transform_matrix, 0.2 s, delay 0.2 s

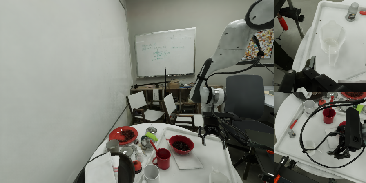R 354 -48 168, -17 70 -69, 97 24 1, 83. Camera 401 567 628, 54 -80 -25, -84 -55 -7
matrix: -0.172 0.970 -0.172 0.354 0.668 0.243 0.703 -0.048 0.724 0.006 -0.690 0.168; gripper: 0.083

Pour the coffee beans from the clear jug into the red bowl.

matrix: -0.171 0.970 -0.172 0.353 0.672 0.242 0.700 -0.049 0.721 0.004 -0.693 0.171
